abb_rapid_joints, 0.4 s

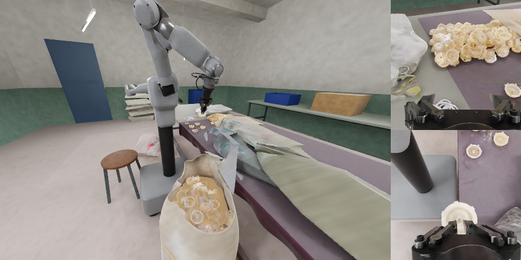R joints -43 -64 -7 129 63 20 -61, 203 -305 267, 0 34 -94, 100 3 1, 10. L joints 136 -50 -109 -124 -56 33 49, 297 425 228, 72 -36 -59, -42 -91 4, 88. Camera -176 -1035 471, 38 85 -37, 91 -40 1
T_ROB_R: MoveAbsJ [-42.5,-63.8,-6.8,129.0,62.9,20.5,-60.5], vmax, fine, tool0;
T_ROB_R: g_MoveTo 10.2;
T_ROB_L: MoveAbsJ [136.3,-49.7,-109.3,-123.7,-56.1,32.5,49.0], vmax, fine, tool0;
T_ROB_L: g_MoveTo 87.8;

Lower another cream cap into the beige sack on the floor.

T_ROB_R: MoveAbsJ [-32.8,-59.5,-19.9,115.4,55.4,25.0,-64.0], vmax, fine, tool0;
T_ROB_R: g_MoveTo 5.5;
